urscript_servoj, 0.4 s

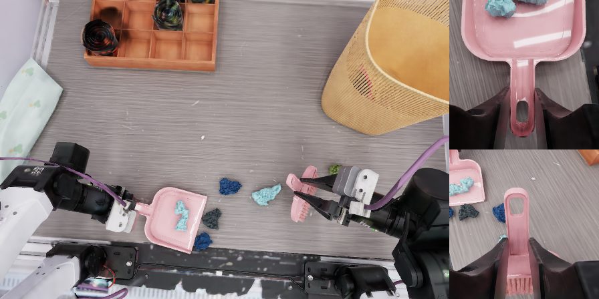R joints 7 47 40 -31 -57 -34, 199 -144 210, 31 89 -34, 95 -33 1, 22. L joints 1 72 34 -65 45 109, 134 212 52, -15 -71 -69, -98 21 0, 25. Camera 161 -1 751, 18 1 -98, 7 -100 0
servoj([0.1232, 0.8219, 0.7053, -0.5378, -0.9962, -0.5865]) # right
rq_move(192) # right
servoj([0.0246, 1.2632, 0.5935, -1.1292, 0.7779, 1.8968]) # left
rq_move(182) # left

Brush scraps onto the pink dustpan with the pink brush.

servoj([0.0379, 0.8689, 0.7799, -0.6804, -1.1023, -0.7352]) # right
rq_move(255) # right
rq_move(255) # left
